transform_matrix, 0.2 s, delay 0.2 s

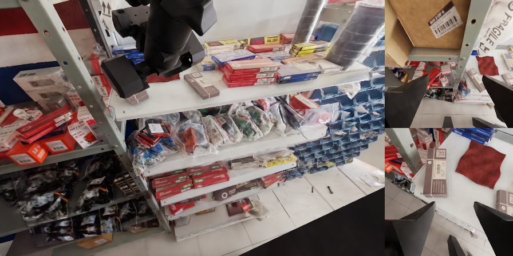R 375 83 62, 58 23 -78, 45 -89 8, 62. L 348 308 292, 77 -1 -63, 0 -100 1, 86. Camera 46 79 232, 68 -17 -71, -25 -97 0
right matrix: 0.673 0.455 0.584 0.375 0.399 -0.887 0.232 0.083 0.623 0.077 -0.778 0.062; gripper: 0.062
left matrix: 0.635 0.002 0.773 0.348 0.011 -1.000 -0.006 0.308 0.773 0.012 -0.635 0.292; gripper: 0.086

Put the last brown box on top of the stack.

right matrix: 0.764 0.268 0.586 0.376 0.228 -0.963 0.144 -0.018 0.603 0.024 -0.797 0.058
left matrix: 0.634 0.004 0.773 0.348 0.011 -1.000 -0.005 0.309 0.773 0.012 -0.634 0.292
